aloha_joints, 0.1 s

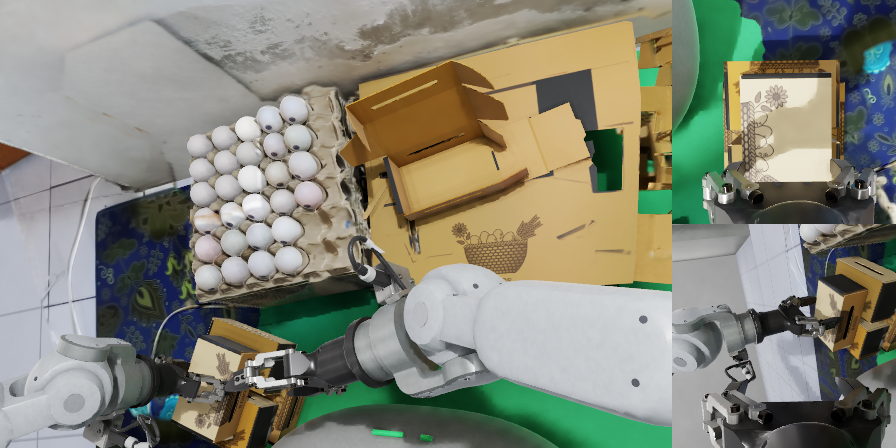R joints 23 61 -98 101 152 -28 -19, 234 154 365, -35 88 -33, -7 -37 -93, 97. L joints -25 -12 110 -115 75 -30 32, 221 355 171, 0 0 -100, 23 97 0, 87. Camera 317 -200 974, 18 40 -90, 9 -92 -39
[-0.428, -0.206, 1.915, -2.012, 1.301, -0.522, 0.561, 0.90, 0.394, 1.066, -1.711, 1.768, 2.647, -0.486, -0.333, 1.00]

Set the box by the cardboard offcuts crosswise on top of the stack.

[-0.429, -0.205, 1.915, -2.012, 1.301, -0.522, 0.561, 0.87, 0.394, 1.066, -1.711, 1.768, 2.647, -0.485, -0.333, 1.00]
